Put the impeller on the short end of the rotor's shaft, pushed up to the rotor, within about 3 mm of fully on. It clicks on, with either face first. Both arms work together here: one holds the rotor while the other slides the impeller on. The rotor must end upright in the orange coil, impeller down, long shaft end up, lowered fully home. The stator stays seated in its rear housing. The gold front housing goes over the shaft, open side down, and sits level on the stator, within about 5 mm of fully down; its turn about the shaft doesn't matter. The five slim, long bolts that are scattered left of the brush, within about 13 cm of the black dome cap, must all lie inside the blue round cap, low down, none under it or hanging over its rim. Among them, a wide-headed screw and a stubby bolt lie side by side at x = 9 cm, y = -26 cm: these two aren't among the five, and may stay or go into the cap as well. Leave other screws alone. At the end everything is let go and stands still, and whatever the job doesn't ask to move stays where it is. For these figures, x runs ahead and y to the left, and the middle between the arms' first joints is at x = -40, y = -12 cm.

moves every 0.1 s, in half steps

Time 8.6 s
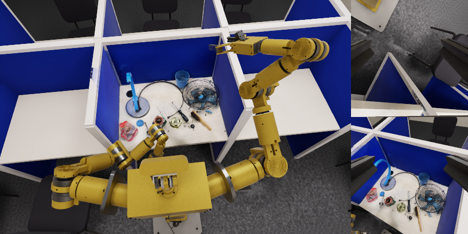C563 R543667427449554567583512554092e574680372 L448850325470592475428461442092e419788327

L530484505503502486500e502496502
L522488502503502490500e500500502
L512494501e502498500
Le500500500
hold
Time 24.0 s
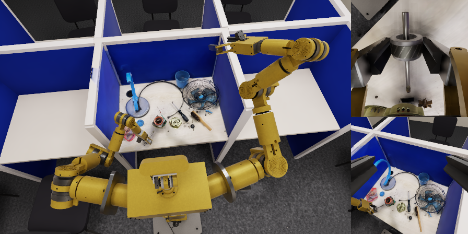C563 R543667427449554567583512554092e574680372 L440860384511599506414507551046e391797334

L500504498498500502516
L500502500500500500511
hold
hold
hold
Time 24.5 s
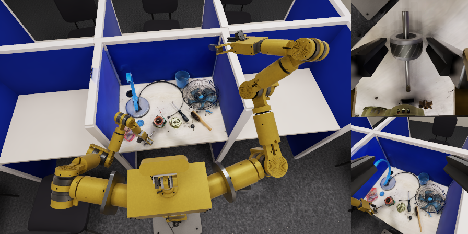C563 R543667427449554567583512554092e574680372 L440861384511599506414507551058e391797334

hold
L500474500
L500450500
L501440506
L504440504
L503464506
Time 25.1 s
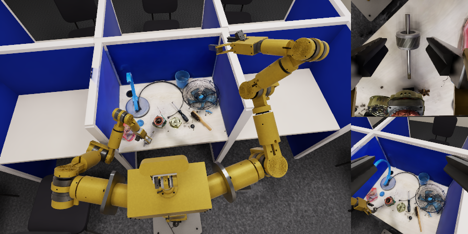C563 R543667427449554567583512554092e574680372 L440849384511599506415506552058e393794338

L504488504
L502498500
L500500500
hold
L501498512500494500500e506496505
L502488542500478496500e515488511
L505476577503458490500e525480516
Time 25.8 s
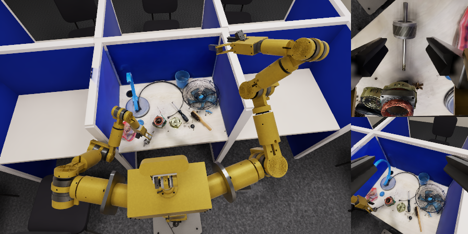C563 R543667427449554567583512554092e574680372 L440847390512599508409508540058e396791340

L503470607503440486500e536470521
L496466620501428484500e546460526
L487466621498420482500e550452528
L484474609492416479500e554444529
L486486589488416479500e554438527
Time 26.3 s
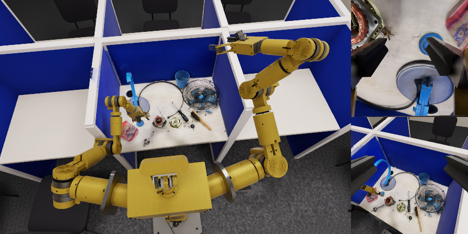C563 R543667427449554567583512554092e574680372 L435841421517597517408522467058e407780347

L494498566484422479500e552436523
L509510539480430480500e550434520
L525516516477440482500e545436516
L538518499479452484500e539442511
L547516490481460486500e534448507
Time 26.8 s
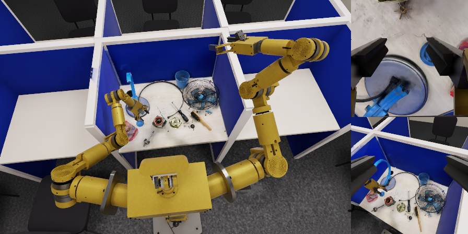C563 R543667427449554567583512554092e574680372 L438846428522597511448521417058e419764352

L550514482483470488500e528456504
L542510484489482493500e520468504
L529504490494492495500e510482501
L514500495e504492500
hold
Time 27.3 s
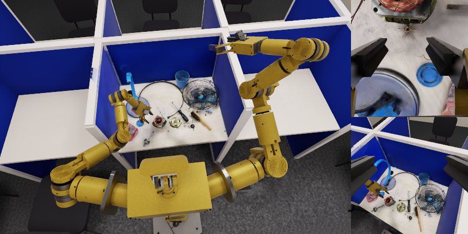C563 R543667427449554567583512554092e574680372 L445847425525597506459517410058e423758352

hold
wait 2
R498504504e498502500
R491516515496504500500e494510505
R481534528492508499500e487524513
R472552544488512499500e480538518
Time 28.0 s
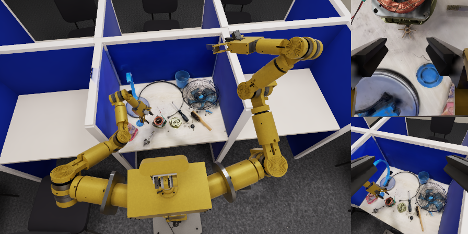C563 R541672431452557567586515549092e572684373 L446847425525597506459517410058e423758352

R463572555486516501500e474552524
R455590560486518501500e468568527
R446608564484520501500e466578527
R436626565482520500500e464588525
R430642562482520502500e462598521
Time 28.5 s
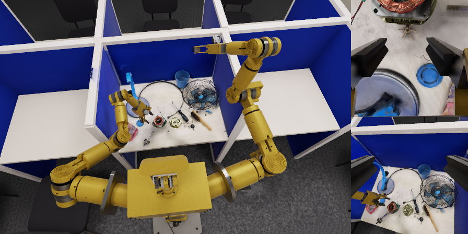C563 R527697448463565566593523529092e564703379 L446847425525597506459517410058e423758352

R423658554480520502500e463608515
R416674543480520502500e465614507
R409688528482520504500e466624499
R407698512481518506500e469628491
R402706493479516508500e474628480
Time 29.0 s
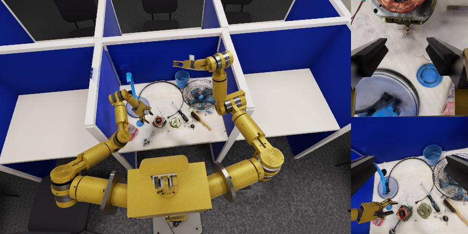C563 R503743457471573562594534505092e555733379 L446847425525597506459517410058e423758352

R400712473479514510500e479626470
R400712451479512510500e481626460
R402710429477510512500e484620452
R404700409475510514500e491612445
R411690394475510516500e493604439
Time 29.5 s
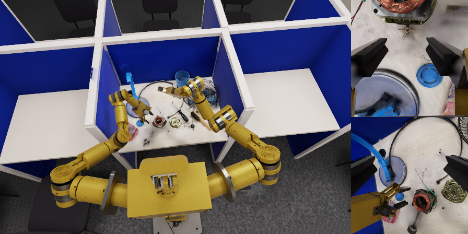C563 R477795441467580550587546484092e551763368 L446847425525596506459517410058e423758352

R414674380475510516500e498596436
R423660371475508516500e500584434
R431636370477506516500e504574436
R441620370475508514500e503562438
R450600379477508512500e501550444
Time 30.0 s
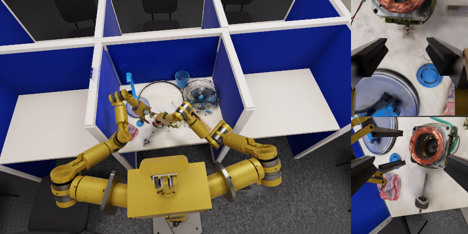C563 R458831409458584536577553465092e552783353 L446847425525596506459517410058e423758352

R457578392481506510500e502540450
R468560411483504509500e503530460
R478540434488502505500e503520470
R489524461494502503500e502512482
R493508483e501506492
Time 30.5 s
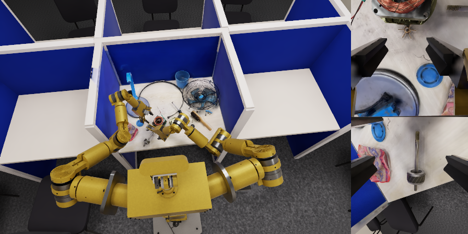C563 R451842392454584528572554456092e552789344 L446847425525596506459517410058e423758352

R500504496
hold
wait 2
L508518499498502498495
L518538498498506498495
L518544498498506498492
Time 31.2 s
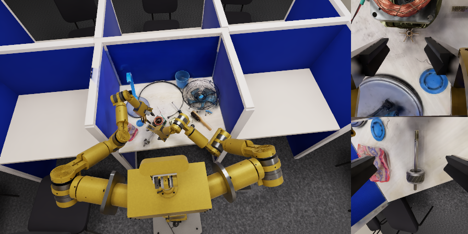C563 R451842392454584528572554456092e552789344 L449852426527596506457517411053e421758353

L518544498496506498492e469518513
L510538497498502500492e469518511
L498534500500500502494
L502524500
L502514498
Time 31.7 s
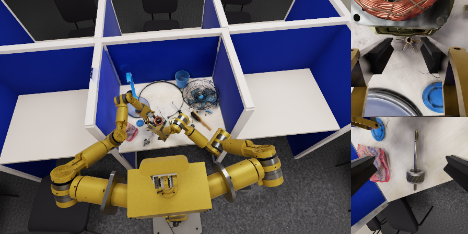C563 R451842392454584528572554456092e552789344 L451860426528596504456517412042e416761355

L500508500500500500492
L500502500500500500495
L500500500500500500492
L500500500500500500492
L498500500500500500492
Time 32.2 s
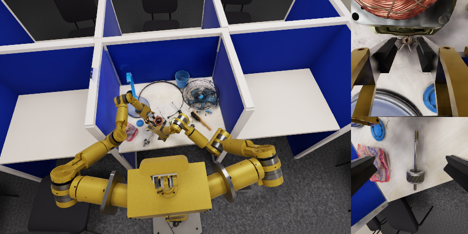C563 R451842392454584528572554456092e552789344 L452860426528596504456517412029e416761355

L500500500500500500492
L500500500500500500492
L500500498500500500492
L500500500500500500495
L500502500500500500495e490504503
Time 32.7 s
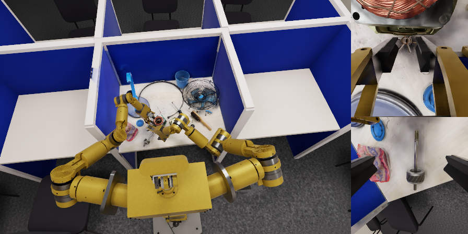C563 R451842392454584528572554456092e552789344 L452860426528596505456517412027e416761355

L500500500500500500506
L494502499
hold
hold
hold
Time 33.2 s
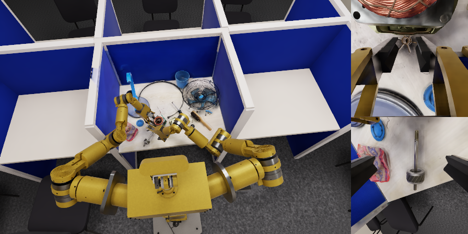C563 R451842392454584528572554456092e552789344 L451860426528596505456517412027e415762355

L486496501
L470494499
L458496496
L451500490
L463506491e483534490
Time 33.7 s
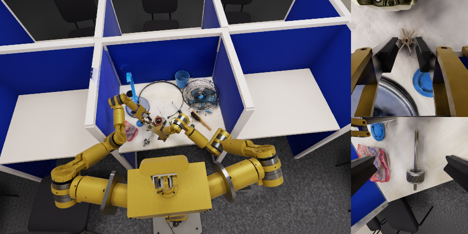C563 R451842392454584528572554456092e552789344 L443859425528596505456517412027e415766353

L476508494e478528496
L484508499500500502515
L496504500500500500515
L500498500500500500510
hold
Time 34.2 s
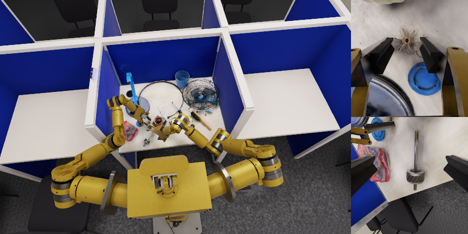C563 R451842392454584528572554456092e552789344 L440860424528596505456517412040e413770353

hold
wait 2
L494480499
L488458499
L488450505503502514500
L487448511504502528500
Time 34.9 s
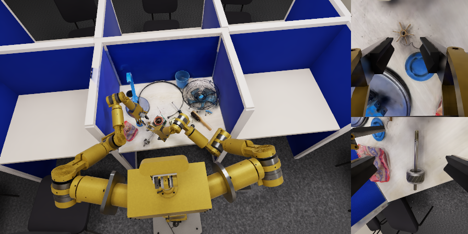C563 R451842392454584528572554456092e552789344 L436854424520598504455513412040e414768353

L499466510503502516500e503478508
L505486506e490498505
L494500501
L500500500
L500500500
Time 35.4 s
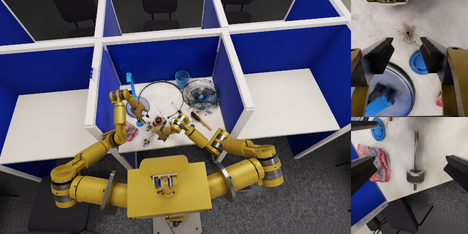C563 R451842392454584528572554456092e552789344 L438850424516599505454512412040e415764354

hold
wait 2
L498498504e504494500
L491496507501498506500e514480503
L489492511501498510500e524464504
L495488510501500512500e530450505
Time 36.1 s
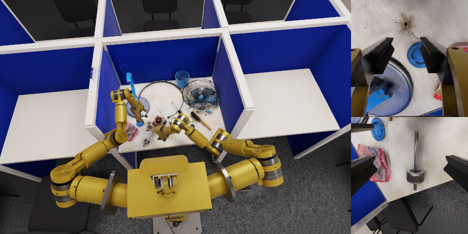C563 R451842392454584528572554456092e552789344 L434850426509599506454509412040e418760354

L501484506501502512500e532446503
L510486503501506508500e526454500
L512488501502504504500e518470500
L508494499e506486501
L506498501
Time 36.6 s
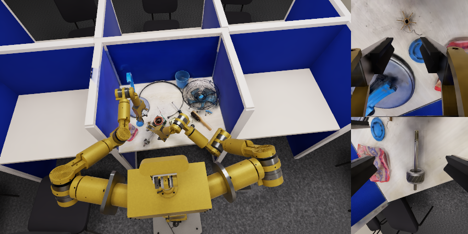C563 R451842392454584528572554456092e552789344 L434848426503600506451507413040e423752354

hold
hold
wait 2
R494520501500500500469 L513518493500510500500
R490538503500500498469 L525534486498518500500
R490548501498500498460 L528542482498516500500
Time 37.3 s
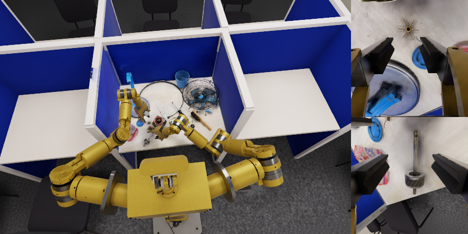C563 R449847393454584528572554456057e552790344 L438851425504600506445507417040e423753354

R486550501498500500466e505496510 L525544484500516500500e490530495
R488544503498500500469e505492516 L515542489500510500500e482528500
R491534509502498498484 L498538496
R489528509502500498495 L496526500
R489524507 L500518498e481504510
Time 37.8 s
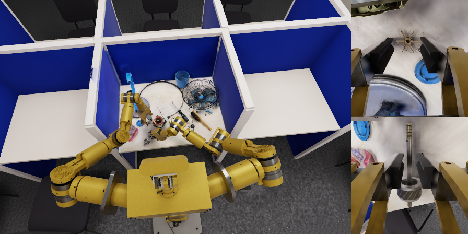C563 R446858394454585528572553456019e552789345 L442860424505600506440508421040e421758353

R494512501498500500480e499490512 L500508500498500502495e485502509
R498502500498500500480e503494512 L494504501500500502495e491496507
R502498504502498500492 L496498504500500500492e500502498
R500500502502500500493 L500502500500500500492
R502502500500500500493 L500498500500502500492
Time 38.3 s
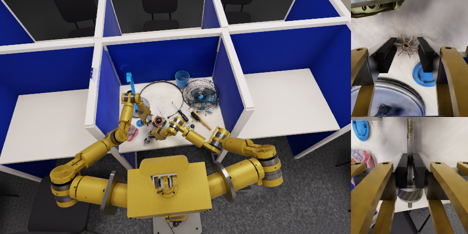C563 R445858394454585527572553456007e552788346 L441861423504600505440506421032e419758355

R500500500500500500493 L500500500500500500492
R500500500 L500500500500500500495
L502500504502500500495
L500500502500500500506
hold
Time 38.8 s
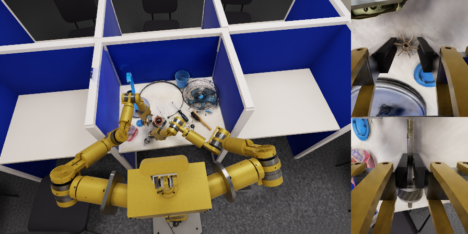C563 R445858394454585527572553456007e552788346 L441861423504600505439506421032e419758354

hold
hold
hold
R502472498498500502493 L500472498
R504442496 L500444498
R537424495488502517493 L503416486507494491500
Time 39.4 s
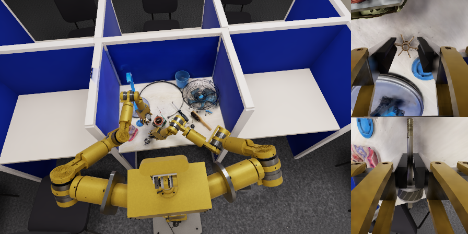C563 R446850392451584524571554455007e556789347 L440853423505600506440507420032e421759352

R567414488477502534493 L501396470510490481500e537562439
R600426499475506538493e647560521 L514394455512486473500e525564440
R612430504474510540493e656554506 L516394459517484471500
R622452531482524543493 L554414461517480465500
R626474555488536545493 L587432467520478460500
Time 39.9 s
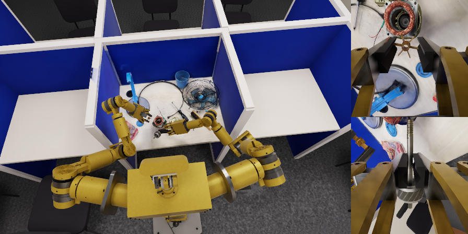C563 R469827393422560517538567436007e590803344 L450824414531592523460535415032e428773337

R623508567494544542493 L601452471520480460500e484582434
R615530582501552538493 L609468473518480459500e481584422
R606538577501552536493 L607476473517482461500
R598540573499550536493 L607476471517482461500
R575534557500540528493 L589482472513486469500e480558412
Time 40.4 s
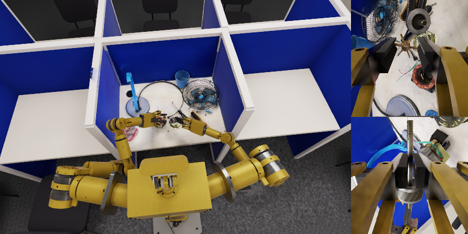C563 R496829417421528555481573435007e613812314 L479813409556569546495558419032e425791316

R558530543498532522493 L566492476510490479500e478542430
R527516518497516512493 L531502485505494490500
R504514498 L507510489
L500504498
hold
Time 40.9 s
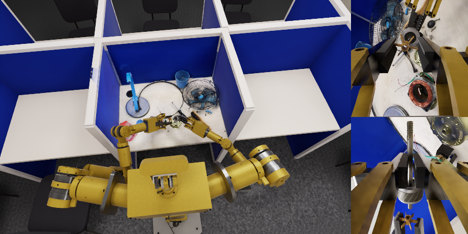C563 R501833420426523563469571436007e613812308 L486812406559563550502561421032e423796307

hold
R498494504e490502497
R491486507504500502493e461508483
R487478513e423514465
R491482515502502502493e391512456
R501486514e374504451
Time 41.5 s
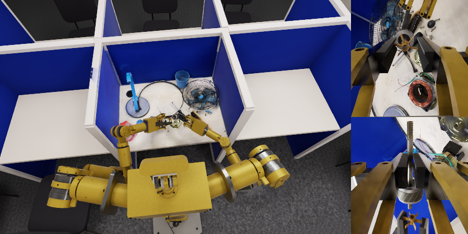C563 R499829423425521563470574439007e598813302 L486812406559563550502561421032e423796307

R508500505498504504493e372492453
R510512495494504503493e383484460
R511516489492504503493e408480470
R509510491496504504493e441486481
R502504496e477494492
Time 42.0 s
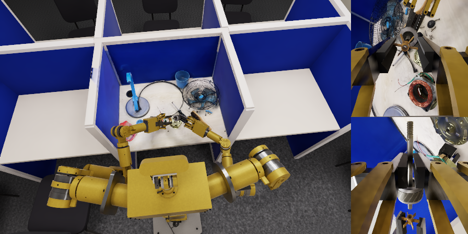C563 R501832421426522563468571438007e575811294 L486812406559563550502561421032e423796308

hold
hold
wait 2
L508508505498500504500
L515516509
L517510508500500502500e474510524
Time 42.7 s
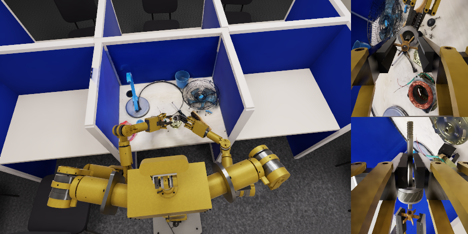C563 R501832421426522563468571437007e574810293 L488814407558564550502560420032e423795308

L514512505e461516529
L501508506
L498504502
hold
hold
L504500500
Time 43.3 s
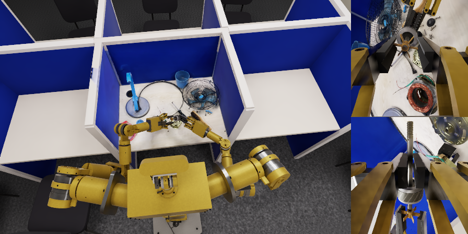C563 R501832421426522563468571437007e574810293 L489816408557565550501560420032e419797311

L508502501
L506502501e482504517
Le480506518
L496502502
hold
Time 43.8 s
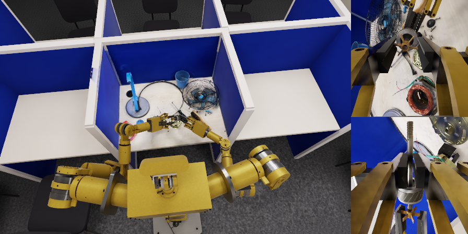C563 R501832421426522563468571437007e574810293 L490816408557565550501560420032e416798313

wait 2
L504504504
L505508506
L508508505e470506525
L508508505e459508535
L497508508
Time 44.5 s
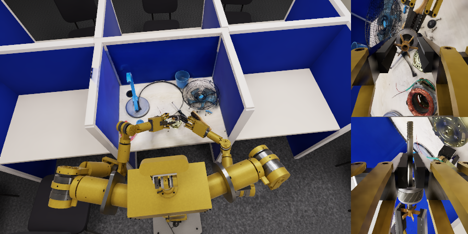C563 R502832421426523564467571437007e574810293 L491817409558565550502560420032e412799316

L498502502
hold
hold
L494496497
L491490493
L489486491e468502527
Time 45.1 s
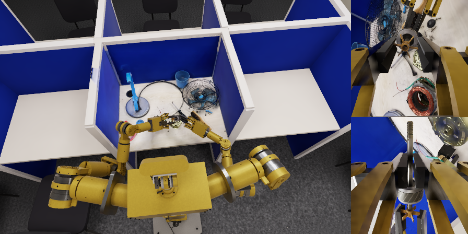C563 R501832421426522564468571437007e574810293 L490816408558565550502560420032e410800317

L489486491e457502536
L486494501
L494498503
hold
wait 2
L502500498498504496500
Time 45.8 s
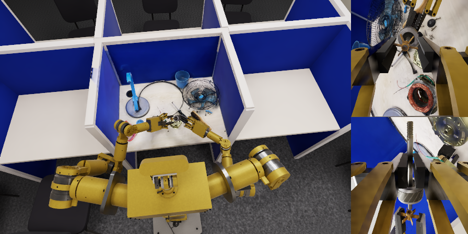C563 R501832421426522564468571437007e574810293 L489815408558564549501560420031e404800321

L504502498497506492500
L502508502499504494500
L504510502e471504514
L502508500e475502516
L496504504
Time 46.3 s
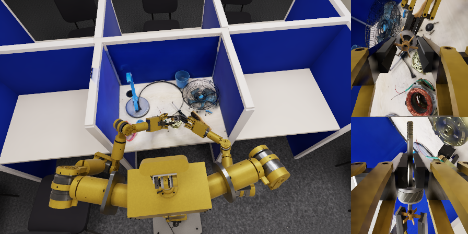C563 R501832421426522564468571437007e574810293 L490816408562563547501559419031e400801323

hold
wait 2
L502502502
L504504504
L502504502
Le491500507
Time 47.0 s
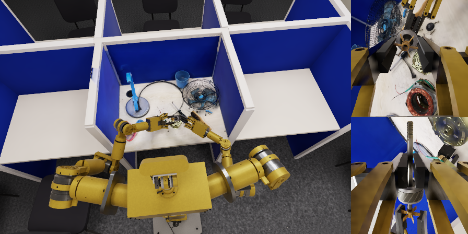C563 R501832421426522564468571437007e574810293 L490816408562563547501559420031e399801323

Le491500507
hold
hold
hold
L504504502
L506506505
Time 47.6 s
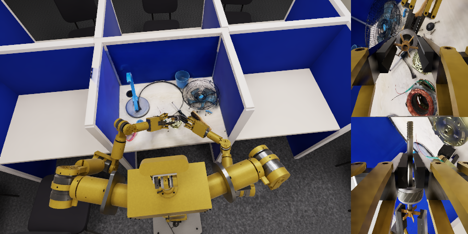C563 R501832421426522564468571437007e574810293 L490817409562563547501559420031e398801324

L505508506
L507508507
L504504502e491498509
Le489500509
hold
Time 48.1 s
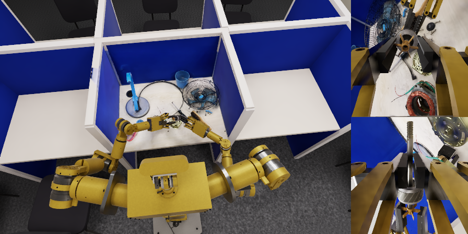C563 R502832421426523564467571437007e574810293 L491818410562563547501559420031e398801325

hold
hold
L506508505
L511514509
L513516509
L513516509
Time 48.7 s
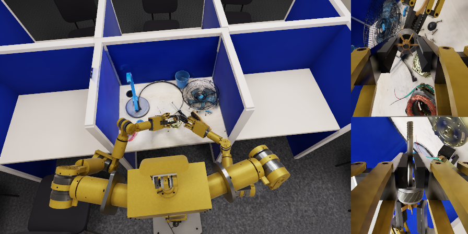C563 R502832421426523564468571437007e574810293 L493821412562563548502560420029e398801325

L511514507500500500506
L510510505
L506506503e493498507
Le491498509
hold
